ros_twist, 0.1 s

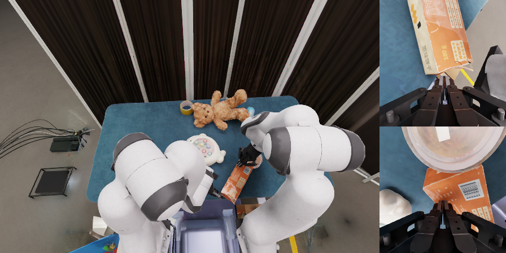R 328 -219 71, -25 46 -85, -88 -48 0, 3. L 165 -92 50, -16 -63 -76, -63 -53 57, 1. Camera -114 39 1102, 56 1 -83, -2 -100 -3

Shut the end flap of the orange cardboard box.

right_twist: {linear: {x: 0.000, y: 0.000, z: 0.000}, angular: {x: 0.00, y: 0.00, z: 0.00}}
right_gripper: {position: 0.003}
left_twist: {linear: {x: 0.000, y: 0.000, z: 0.000}, angular: {x: 0.00, y: -0.01, z: -0.02}}
left_gripper: {position: 0.000}
